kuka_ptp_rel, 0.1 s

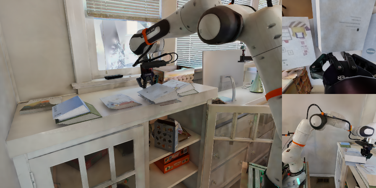R joints -10 27 -14 -82 3 104 8, 626 -248 26, -9 -2 -100, 52 85 -7, 42. Camera 127 547 277, 55 -79 -27, -82 -57 -3

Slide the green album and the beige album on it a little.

PTP_REL {A1 0.96, A2 1.76, A3 -1.08, A4 2.02, A5 -3.32, A6 0.68, A7 0.87}
GRIP(11.1)
